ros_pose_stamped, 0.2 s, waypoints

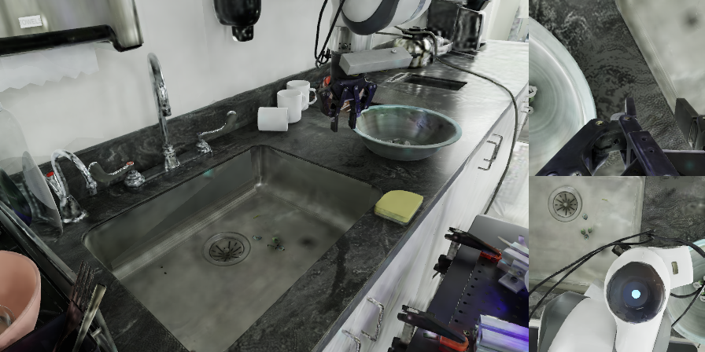R 470 -108 261, 1 -1 -100, 61 79 -1, 39. Camera 193 590 572, 50 -69 -52, -82 -57 -3
pose: {position: {x: 0.4698, y: -0.1077, z: 0.2608}, orientation: {x: 0.322, y: 0.947, z: -0.006, w: 0.005}}
gripper: {position: 0.0394}

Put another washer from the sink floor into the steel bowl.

pose: {position: {x: 0.4960, y: -0.0678, z: 0.2408}, orientation: {x: 0.367, y: 0.930, z: 0.000, w: -0.001}}
gripper: {position: 0.0403}
